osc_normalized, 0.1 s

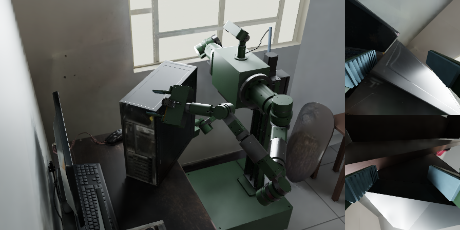R 319 -76 -15, 80 55 24, -57 82 0, 86. L 528 251 433, 66 -74 -15, -48 -56 67, 86. Camera 871 1411 1201, -28 -78 -56, -94 34 0

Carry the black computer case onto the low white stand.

[0.002, -0.001, 0.027, 0.000, 0.000, 0.000, -0.99, 0.009, 0.009, 0.000, -0.002, 0.006, -0.003, -1.00]
